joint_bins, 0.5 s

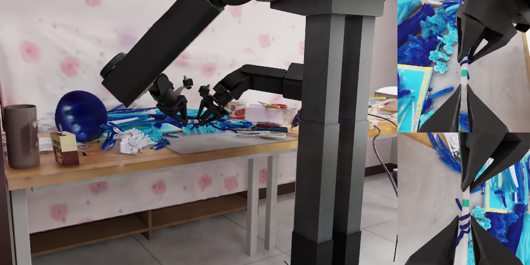R joints -35 16 43 -79 4 54 27, 470 6 57, 32 59 -74, 89 9 45, 22. L joints 42 -25 -49 68 41 -56 -46, 466 72 65, 7 -61 -79, -99 -11 0, 10. Camera -769 729 296, 85 -49 -19, -50 -87 0

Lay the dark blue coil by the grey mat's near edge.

123 129 125 136 115 139 134 49 128 128 128 128 128 128 128 0
